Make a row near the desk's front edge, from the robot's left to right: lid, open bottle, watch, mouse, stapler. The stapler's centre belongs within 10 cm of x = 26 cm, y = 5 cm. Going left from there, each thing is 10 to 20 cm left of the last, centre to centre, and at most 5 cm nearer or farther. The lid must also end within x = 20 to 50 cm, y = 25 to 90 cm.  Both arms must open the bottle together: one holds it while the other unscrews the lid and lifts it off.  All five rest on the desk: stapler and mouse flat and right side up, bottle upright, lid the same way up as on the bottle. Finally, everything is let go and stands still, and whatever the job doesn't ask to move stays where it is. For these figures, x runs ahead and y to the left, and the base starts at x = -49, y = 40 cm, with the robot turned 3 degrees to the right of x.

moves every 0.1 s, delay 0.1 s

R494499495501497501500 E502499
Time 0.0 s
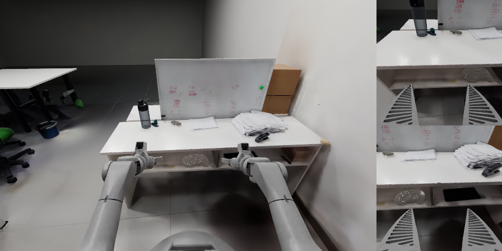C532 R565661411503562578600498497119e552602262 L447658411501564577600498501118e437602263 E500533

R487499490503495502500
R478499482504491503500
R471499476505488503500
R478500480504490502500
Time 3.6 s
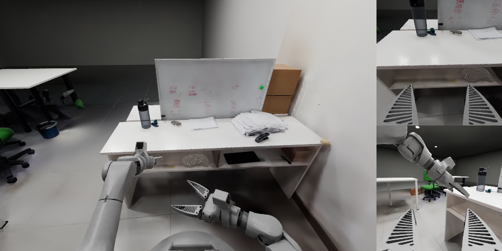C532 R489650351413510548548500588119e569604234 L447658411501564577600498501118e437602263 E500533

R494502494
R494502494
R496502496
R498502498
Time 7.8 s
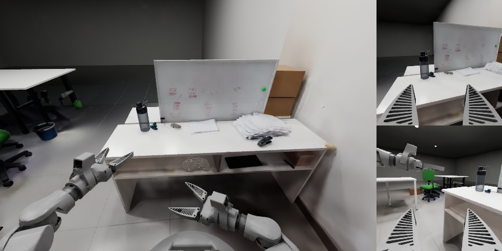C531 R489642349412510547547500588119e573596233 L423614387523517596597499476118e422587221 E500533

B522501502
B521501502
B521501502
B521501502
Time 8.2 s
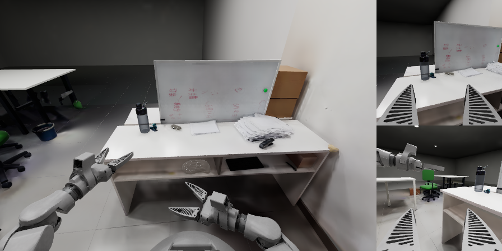C532 R484651351413510548548500588119e566604234 L419622389524517596597499475118e415595223 E500533

B521501501
B522501501
B522501501
B522501502
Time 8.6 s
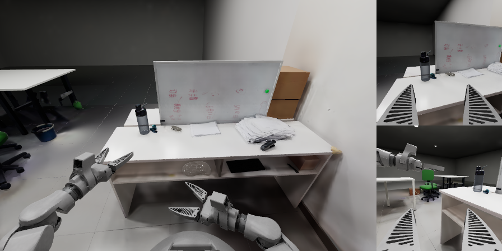C532 R486653354413510548548500588119e568606237 L420624392524517596597499476118e417597227 E500533

B522501502
B522501502
B522501502
B522502501
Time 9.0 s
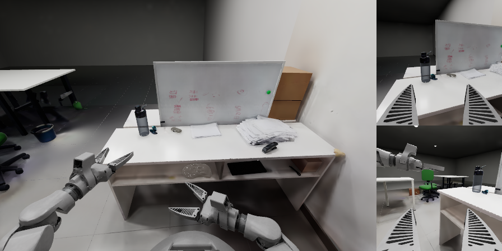C532 R483653351413510548548500588119e565606233 L417624389524517596597499475118e414597223 E500533

B522502501
B522502501
B522501501
B522501502
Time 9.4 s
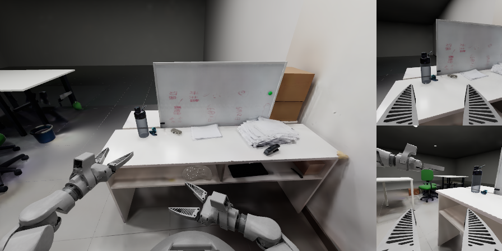C532 R486652351412510547547500588119e569605234 L420624388523517596597499476118e418597223 E500533

B521501502
B521501502
B521501502
B522501501
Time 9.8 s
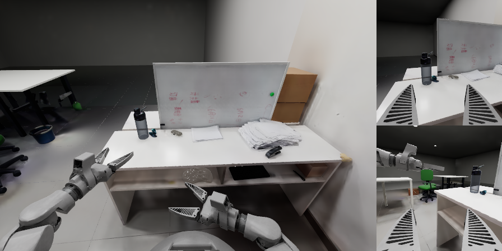C532 R487650349413510548548500588119e569603232 L421621387524517596597499476118e418594222 E500533

B522502501
B522502501
B522502502
B522501502
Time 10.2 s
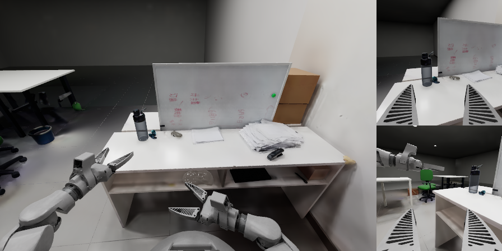C531 R490644352413510548548500588119e572598235 L424616390524517596597499476118e421589224 E500533

B522501502
B522501502
B522501501
B522501501
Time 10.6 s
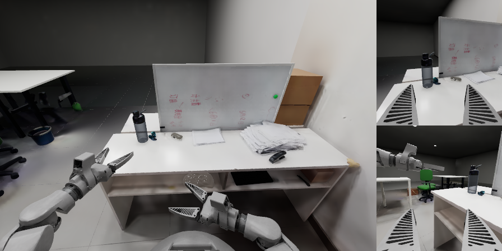C532 R489650349413510549549500587119e570603231 L424621388525517595597499475118e419594222 E500533

B522502502
B522502502
B521502502
B521501502
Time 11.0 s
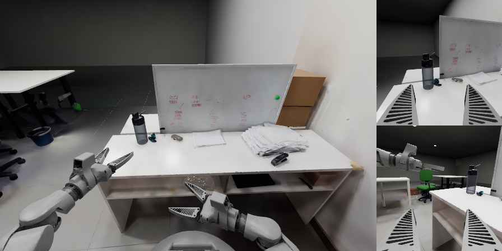C532 R487650350413510548548500588119e569604233 L421622388524517596597499476118e418595222 E500533

B521501501
B522501501
B522501502
B522501502
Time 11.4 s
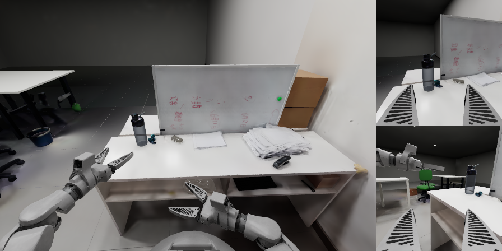C532 R487650348413510549549500587119e569603230 L422622387525517595597499475118e417594221 E500533

B522501502
B522502501
B522502501
B522502501
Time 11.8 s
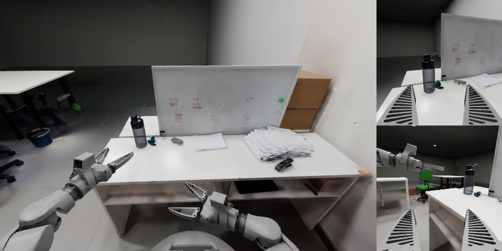C532 R488651349413510548549500587119e569605231 L422623387525517595597499475118e418596222 E500533

B522501502
B522501502
B521501502
B521501502
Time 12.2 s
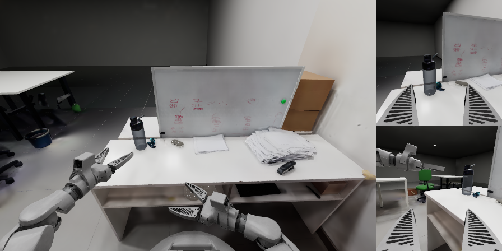C532 R487651354413510547548500588119e570604237 L421623391524517596597499476118e419595226 E500533

B521501501
B522502501
B522502502
B522502502
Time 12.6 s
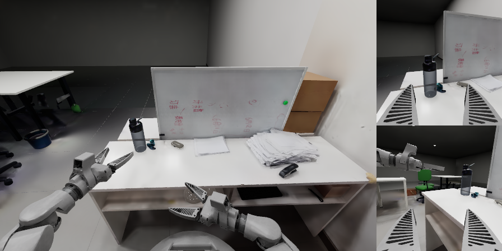C532 R488654347413510547548500588119e571607231 L422625385524517596597499476118e420598220 E500533

B522501502
B522501501
B522501501
B522501502
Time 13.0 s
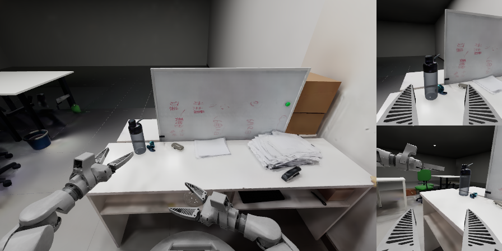C533 R489654343412510547548500588119e572607227 L423626381524517596597499476118e421599215 E500533

B522501502
B522502502
B522502501
B522502501
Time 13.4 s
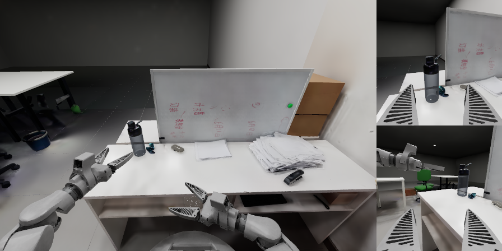C532 R487650350413510547548500588119e569603233 L421621387524517596597499476118e418594222 E500533

B522501501
B521501502
B521501502
B521501502
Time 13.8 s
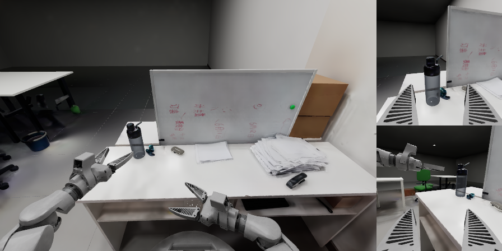C533 R489654344412510547547500588119e572608228 L423626382524517596597499476118e421599216 E500533

B522501502
B522501501
B522502501
B522502501
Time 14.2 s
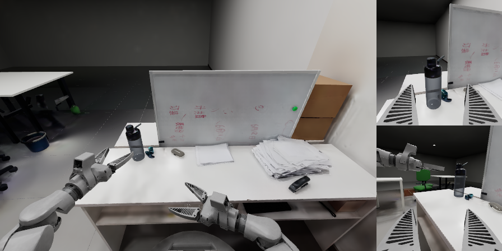C532 R487650351413510548548500588119e568603234 L421622389524517596597499475118e417595223 E500533

B522502502
B522501502
B522501502
B522501502
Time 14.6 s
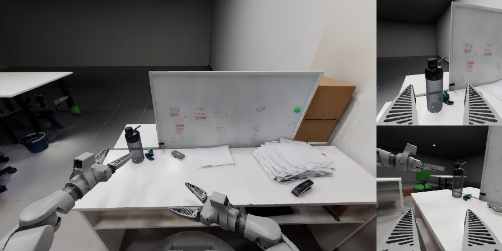C532 R489652352413510549549500587119e570605234 L424624391525517595597499475118e419596225 E500533

B522501501
B522501501
B522502502
B521502502
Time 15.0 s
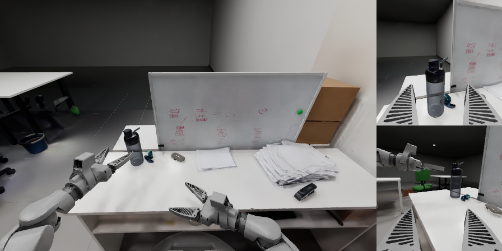C532 R487650345412510547547500588119e571603229 L421621383523517596597499476118e420594217 E500533

B521502502
B521501502
B522501502
B522501501
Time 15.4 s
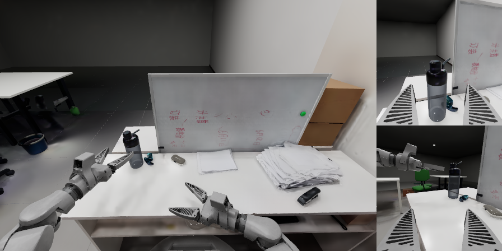C532 R486649350413510547548500588119e569602233 L421621388524517596597499476118e418594222 E500533

B522501501
B522501501
B522502502
B522502502
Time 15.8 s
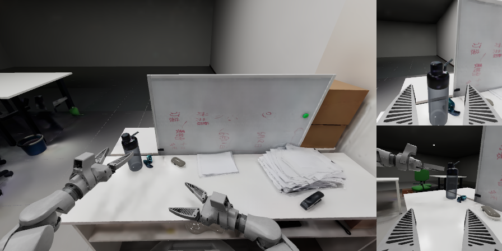C532 R486651350413510548548500587119e568604233 L421622389525517596597499475118e417595223 E500533

B517502501
B512501501
B507501501
hold
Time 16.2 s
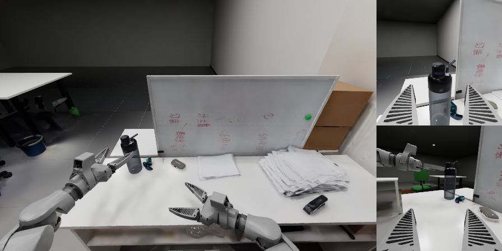C532 R486652350413510548548500588119e568605233 L420624388524517596597499475118e416597223 E500533

hold
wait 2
L502502506
L504503513
L507504522
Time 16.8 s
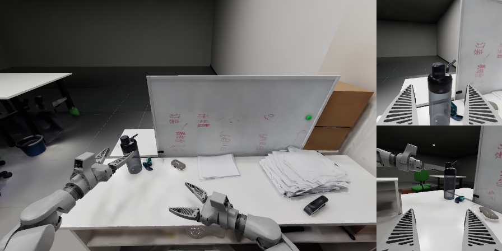C532 R488648347413510548548500588119e571601230 L423620386524517596597499476118e420593221 E500533

L507505528
L506504528
L505502526
L505501522
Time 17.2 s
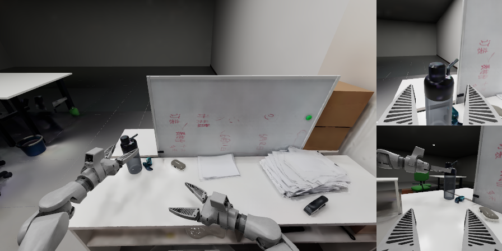C532 R488648347413510548548500588119e571601230 L426622396524517596597499476118e420595229 E500533

L504501519
L502500514
L502498511
L501498506502501501460
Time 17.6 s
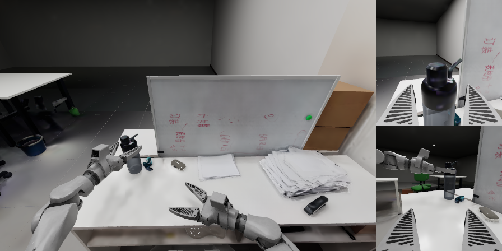C532 R488648347413510548548500588119e571601230 L427624402524517596597498476118e420595235 E500533

L500498503501501501460
L500498502501500501460
L501498501500500500460
L501498501500500500460
